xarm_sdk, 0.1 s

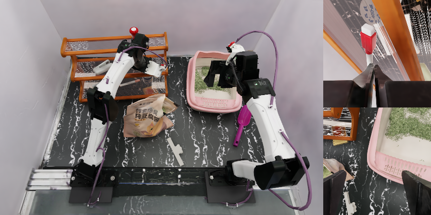R 341 -221 300, 77 27 -58, 18 -96 -21, 87. L 523 127 175, 42 -12 -90, -83 37 -43, 2. Camera -181 8 963, 50 0 -86, 0 -100 0
right.set_servo_cartesian([341.2, -220.7, 300.0, -159.6, -52.0, -5.9])
right.set_gripper_position(850)
left.set_servo_cartesian([522.6, 127.4, 174.8, -154.5, 3.3, -112.4])
left.set_gripper_position(23)

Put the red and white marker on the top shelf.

right.set_servo_cartesian([341.3, -220.7, 300.3, -159.7, -52.1, -5.8])
left.set_servo_cartesian([518.0, 114.4, 175.0, -156.4, 4.1, -121.3])
left.set_gripper_position(225)
